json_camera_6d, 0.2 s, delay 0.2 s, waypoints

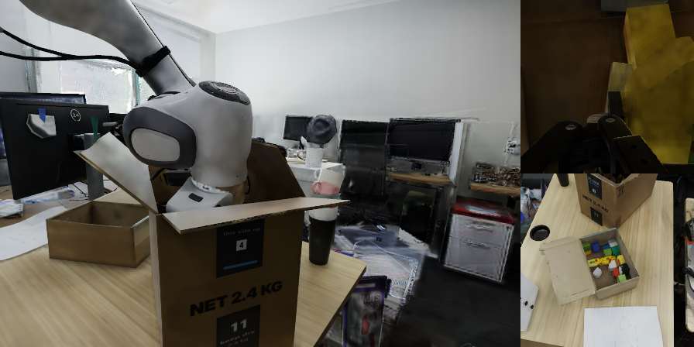R -91 185 529, -13 87 48, 94 -5 33, 44. Camera 382, 5 -98 -20
{"arm": {"position": [-0.091, 0.185, 0.529], "rotation": [-0.312, -0.499, 0.808, 0.941, -0.046, 0.335], "gripper": 0.044}}

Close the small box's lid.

{"arm": {"position": [-0.093, 0.183, 0.528], "rotation": [-0.314, -0.499, 0.808, 0.941, -0.049, 0.335], "gripper": 0.055}}
